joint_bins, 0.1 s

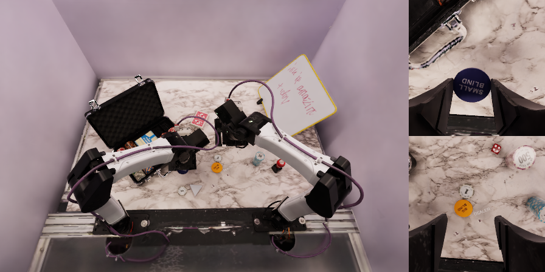R joints 41 85 75 -52 16 33, 273 -105 160, 51 8 -86, 7 -100 -5, 62. L joints -54 94 67 -53 -18 -55, 205 73 75, 35 5 -93, 5 -100 -3, 47. Camera -135 12 889, 51 -3 -86, -2 -100 2

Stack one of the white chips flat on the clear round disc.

128 140 132 126 124 129 188 136 124 124 132 127 134 112
